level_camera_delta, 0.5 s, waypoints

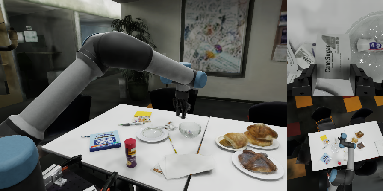R 205 410 969, -3 100 4, 51 6 -86, 37. Camera 517, -1 28 96, 100 3 0

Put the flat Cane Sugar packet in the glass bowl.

R540505446495521496490
